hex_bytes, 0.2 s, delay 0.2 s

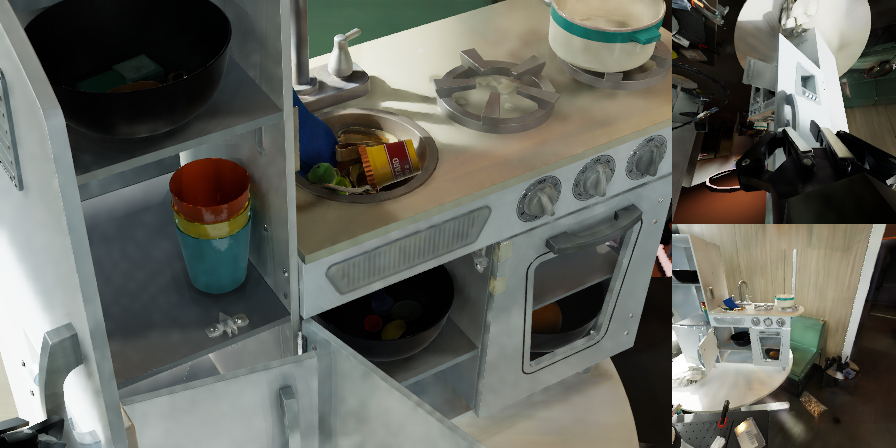R -185 493 398, 27 57 78, -95 1 32, 41. Camera 670, 0 65 76, 100 0 0

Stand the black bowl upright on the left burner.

7D36BB7D06F98007088C3
